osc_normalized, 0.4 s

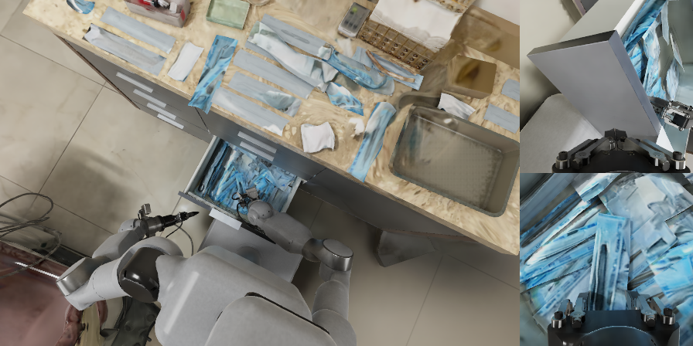R 263 146 198, 15 35 -93, 74 -66 -13, 46. L 93 300 259, 56 -56 -61, 43 -43 79, 0. Camera 202 57 1676, 13 5 -99, 45 -89 1

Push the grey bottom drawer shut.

[-0.059, -0.163, 0.418, 0.011, -0.046, 0.119, 0.11, 0.000, 0.000, 0.000, 0.000, 0.000, 0.000, 1.00]
